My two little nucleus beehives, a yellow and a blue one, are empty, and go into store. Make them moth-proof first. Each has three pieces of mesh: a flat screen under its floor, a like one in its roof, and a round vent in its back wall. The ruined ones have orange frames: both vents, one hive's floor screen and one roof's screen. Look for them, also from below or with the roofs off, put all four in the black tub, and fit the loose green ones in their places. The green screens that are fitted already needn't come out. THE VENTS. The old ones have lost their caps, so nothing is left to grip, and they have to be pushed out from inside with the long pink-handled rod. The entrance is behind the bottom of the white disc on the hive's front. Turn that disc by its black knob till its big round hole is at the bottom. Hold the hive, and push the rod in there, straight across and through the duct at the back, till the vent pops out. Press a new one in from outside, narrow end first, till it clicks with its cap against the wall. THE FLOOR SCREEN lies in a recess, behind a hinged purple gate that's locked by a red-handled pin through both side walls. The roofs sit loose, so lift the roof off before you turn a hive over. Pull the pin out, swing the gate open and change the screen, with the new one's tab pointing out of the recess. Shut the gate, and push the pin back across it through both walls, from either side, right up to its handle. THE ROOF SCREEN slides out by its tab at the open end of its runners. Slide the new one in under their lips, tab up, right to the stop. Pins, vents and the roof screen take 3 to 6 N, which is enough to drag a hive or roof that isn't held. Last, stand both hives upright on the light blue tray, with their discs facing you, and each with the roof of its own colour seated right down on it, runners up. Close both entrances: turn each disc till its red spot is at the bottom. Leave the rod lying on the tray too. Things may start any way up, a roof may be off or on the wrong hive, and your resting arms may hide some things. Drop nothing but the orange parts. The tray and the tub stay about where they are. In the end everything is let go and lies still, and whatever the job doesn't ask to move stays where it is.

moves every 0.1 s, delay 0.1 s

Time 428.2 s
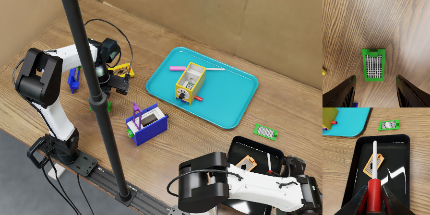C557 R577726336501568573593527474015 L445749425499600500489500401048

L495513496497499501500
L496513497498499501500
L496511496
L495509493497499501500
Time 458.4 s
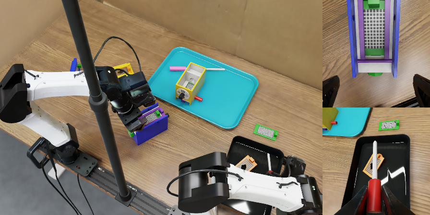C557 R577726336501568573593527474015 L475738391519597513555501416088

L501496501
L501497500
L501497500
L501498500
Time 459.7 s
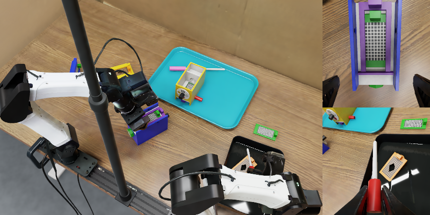C557 R564732342488564576595530489015 L478740394524596516555500416088

R460513518507487501490 L499522499497501504500
R459513518507488503490 L498521498497501504500
R460512518506488504490 L498521497497501504500
R459512518506488504490 L498521497497501503500
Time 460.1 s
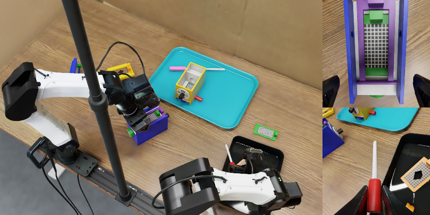C557 R551737348476559577595531506015 L479744395523596516555501416088

R458512517506489505490 L497521497498501503500
R458512515505489506490 L497521497497501504500
R457512515505489508490 L497521498497501504500
R457512515504489508490 L497521498497501504500
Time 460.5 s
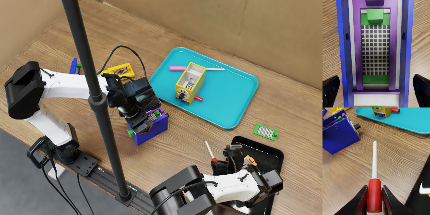C557 R539742353464555576593530523015 L480748395524596516554501416088

R456512513503489509490 L497520497497501504500
R457515511500491510490 L497519497497501504500
R457518509498491511490 L496519497498501503500
R458521507495492512490 L496518497498501503500
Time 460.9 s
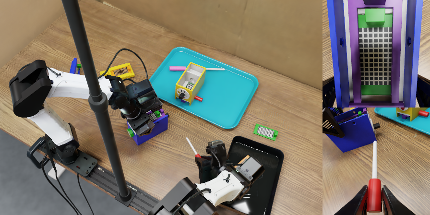C557 R526747359452549572588527540015 L481752396523596516554501416088

R460518509494493511490 L495516496497501504500
R464515509494495510490 L495515497497501504500
R471514507493497509490 L495513497497500503500
R482509507492500507490 L495511496498500503500
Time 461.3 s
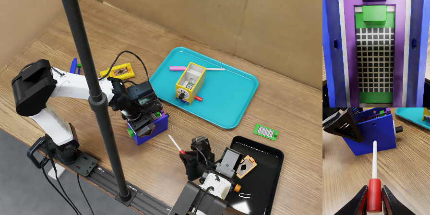C557 R513750365439543567579529553015 L481754396523596516554501416088

R490505508493502505490 L495510495497501503500
R495500511497502502490 L495510495497501503500
R497499511 L495510495497501503500
R498499510499501500490 L495510495497501503500
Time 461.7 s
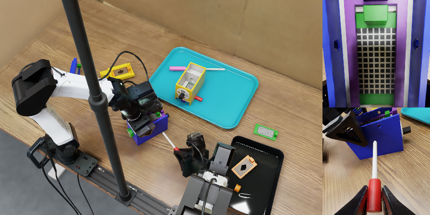C557 R510751367437543565578534553015 L481755396523596516554501416088

R500496511 L496508496498500503500
R500494513502501498490 L498504498
R501493513503501498490 L500502498
R503495513501502499490 L500500499
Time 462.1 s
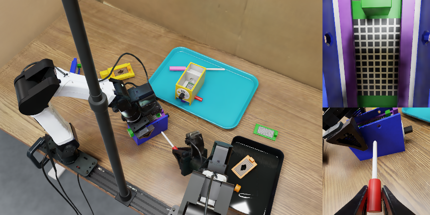C557 R509750369437542565578534553015 L480757396520597515554502416088

R505497512499503499490
R504496511
R503495510
R502496509
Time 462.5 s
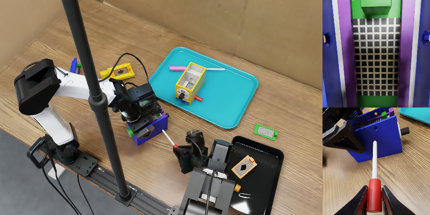C557 R510751370438543565578536551015 L480757396520597515554501416088

R502496508
R502495508
R502495508
R502496507
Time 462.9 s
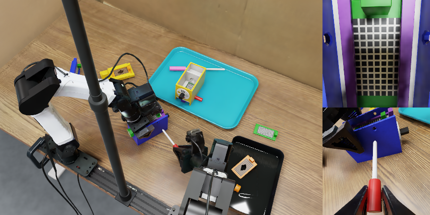C557 R510751370438544565579536550015 L480757396520597515554502416088

R501498504
hold
hold
L501500500500500499460
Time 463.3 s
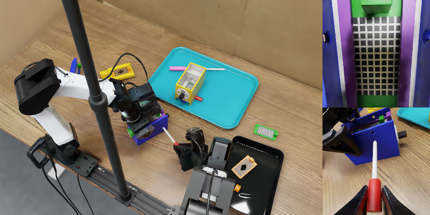C557 R510750372439544566579534550015 L480757396520597515554502416088

L501500500500500499460
L501500500500500500460
L500500500500500500460
L500499501500500500460
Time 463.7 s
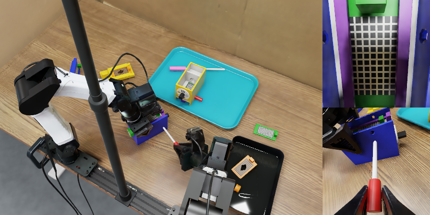C557 R510750372439544566579534550015 L480757395520597514554501416070

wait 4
R499501500
R498502499
R496502501
R495502502
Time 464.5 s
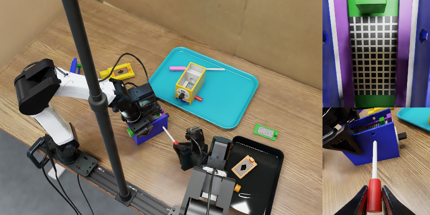C557 R510749372439543567579533551015 L480757395520597514554501416070

R495503502
R495503503
R497503503
R498503502
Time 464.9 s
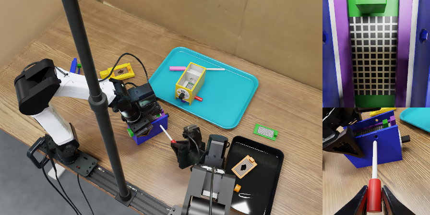C557 R507749374438543566579533552015 L480757395520597514554501416070

R500502501
hold
hold
hold
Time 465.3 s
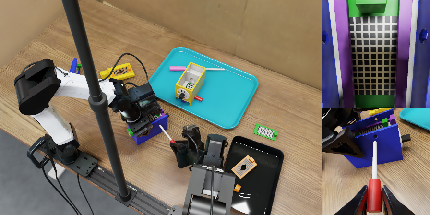C557 R507750374439543566579534551015 L480757395520597514554501416070

hold
R499501502500501501490
R497500504
R495502504
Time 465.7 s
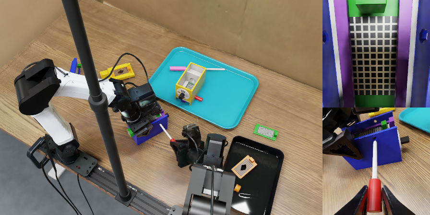C557 R507749375439542567579533551015 L480757395520597514554501416070

R495503504
R498503503
R500502502
R501501502
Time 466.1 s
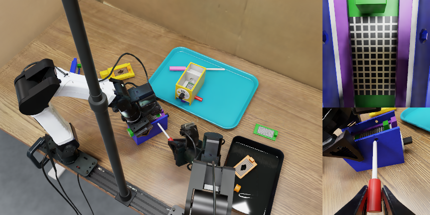C557 R505750376439543566579535551015 L480757395520597514554501416070

hold
hold
hold
hold
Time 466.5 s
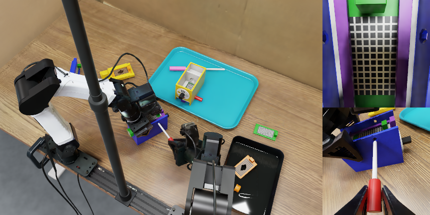C557 R506750376439543567579535550015 L480757395520597514554501416070

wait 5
R499500502
R497500505
R497500505
R497500506
R496500506
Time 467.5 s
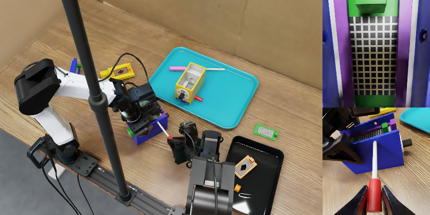C557 R505750378439543567579534551015 L480757395520597514554501416070

R496500506
R496500506
R496500506
R496501506
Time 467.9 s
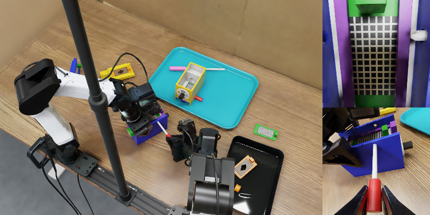C557 R503750380439543567579534550015 L480757396520597514554501416070

R496500506
R496500506
R496500506
R496500506
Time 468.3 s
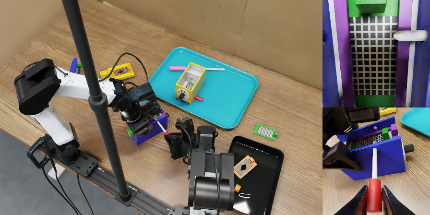C557 R502750382439543567579534550015 L480757396520597514554501416070

R496500507
R496500506
R496500506
R496500507
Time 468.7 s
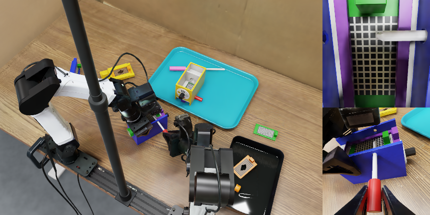C557 R501750384439543567579534550015 L480757396520597514554501416070

R496500506
R496500506
R496500507
R496500507
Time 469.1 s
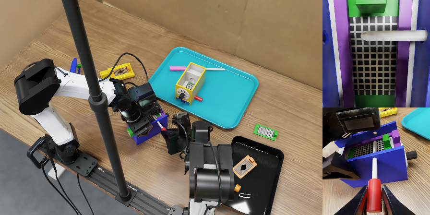C557 R499750386439543567579534550015 L480757396520597514554501416070

R496500507
R496500507
R497500506
R497500506
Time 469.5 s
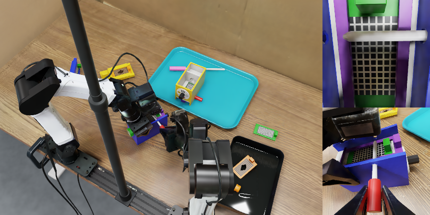C557 R498750388439543566579535550015 L480757396520597514554501416070

R496499507
R496499507
R496499507
R496500507
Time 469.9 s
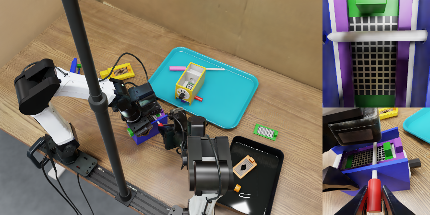C557 R497750390439543566579535550015 L480757396520597514554501416070

R497500507
R496499507
R496499508501501500490
R496499508502501501490
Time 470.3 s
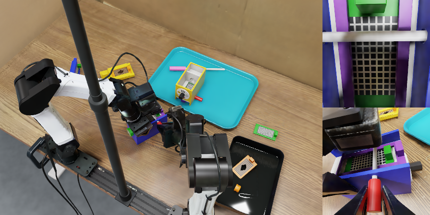C557 R496750392439543566579534550015 L479757396520597514555501416070

R495499509 L501500498
R494499510502499502490 L502501497
R494498510502497503490 L502501495
R494498510502497503490 L502501495
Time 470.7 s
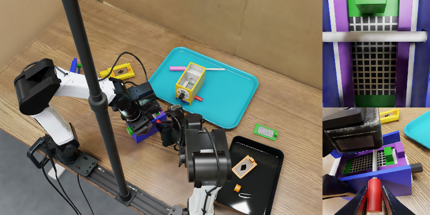C557 R494750394438541567579533552015 L479757397519597516556503417070

R494496509502497502490 L503501494498502499490
R500500500500500500490 L503501493498503498490
R500500500 L504501492498503498490
L504501492497503498490
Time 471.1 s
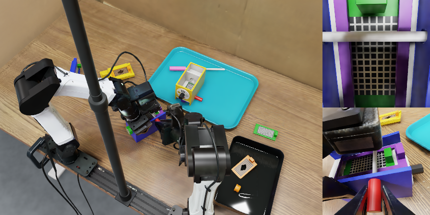C557 R494750395437539567577534553015 L478757398518597517557504418070

L504501492497503498490
R505502496 L504501492498504498490
R509504492499501500490 L504501492498504498490
R509504492 L504501492497503498490
R506504491 L504501492497503498490
R505505491 L503501492497503499490
R505505492 L502501492498503499490
R505505492499501499523 L502501493498503499490
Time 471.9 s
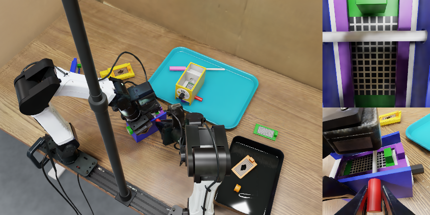C557 R494750395436539567577535554015 L479757398519597517556504418070

R505505492499501499523 L502501493498502499490
R505505492499501499517 L501501494
R505502496 L498501499
R504501498 L497501500
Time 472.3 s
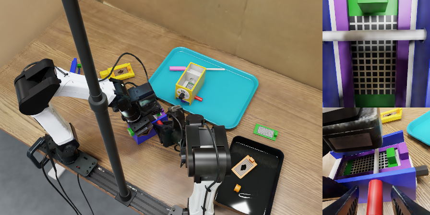C557 R495751393436540566577536553036 L480757396521597514554501416070

R504500499 L497501501
R503499500 L497501502
R502499500 L497501503
L496501503
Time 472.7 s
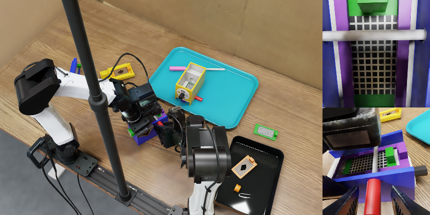C557 R495751393436540566577535553036 L480757395521597514554500416070

L496501503
R502499498 L496501503
R502499497 L496501503
R505497492 L497501503
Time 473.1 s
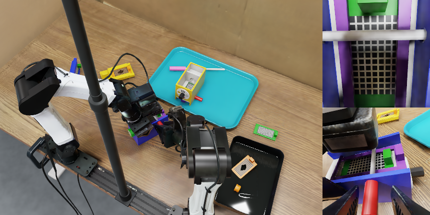C557 R496751393438540567578534553036 L480757395521597514554500416070

R508497487 L497501503
R510496483497498501500 L497500503
R509495480498497501500 L497500503
R506495482499496501500 L502489505501499499490
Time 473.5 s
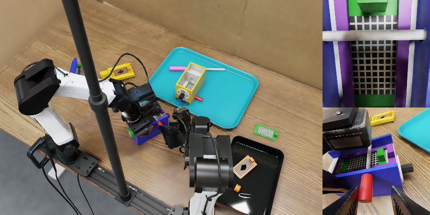C557 R500748391440540569580533550036 L480757395521597514553500416070

R503497485499496501500 L507478506502499496490
R501491496498497504500 L507471509504499496490
R499483506497499507500 L511465513506498495490
R501478511493500509500 L514460517509500493490
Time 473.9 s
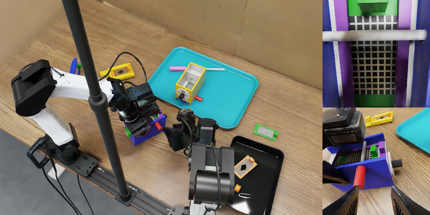C557 R503746388440541569580533550036 L478755394519597513553501415070

R504472515490502511500 L514459519510501492490
R506468516487503513507 L512468521513504490490
R507466517485504514507 L511478523515506489490
R508466520484505515508 L511483528518508488490
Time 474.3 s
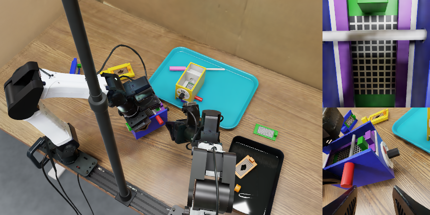C557 R507741391440547564579549538043 L482745398530593521550503413070

R508466522483505516505 L505490530520509490490
R508468522482506517507 L506490529519511490490
R508472523481506517505 L508488526519513489490
R507477522479507517508 L509487526519514488490
